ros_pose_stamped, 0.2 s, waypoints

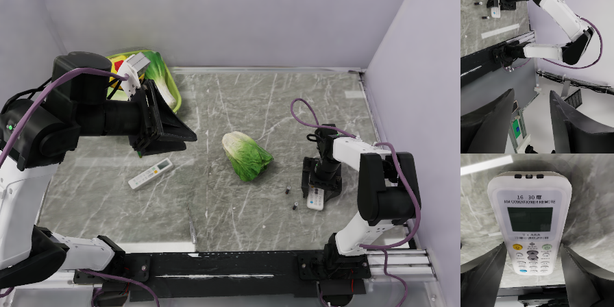R 224 -292 14, 1 -1 -100, -20 -98 1, 66. L 137 77 471, 33 -81 -49, -8 -54 84, 43. Camera -186 11 961, 51 -3 -86, -2 -100 3
right_pose: {position: {x: 0.2238, y: -0.2918, z: 0.0142}, orientation: {x: 0.995, y: -0.102, z: 0.006, w: 0.004}}
right_gripper: {position: 0.0663}
left_pose: {position: {x: 0.1370, y: 0.0773, z: 0.4713}, orientation: {x: 0.862, y: 0.046, z: 0.165, w: 0.477}}
left_gripper: {position: 0.0429}

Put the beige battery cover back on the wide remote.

right_pose: {position: {x: 0.2276, y: -0.2918, z: 0.0325}, orientation: {x: 0.995, y: -0.103, z: 0.010, w: 0.004}}
right_gripper: {position: 0.0694}
left_pose: {position: {x: 0.1372, y: 0.0774, z: 0.4714}, orientation: {x: 0.861, y: 0.042, z: 0.165, w: 0.479}}
left_gripper: {position: 0.0433}
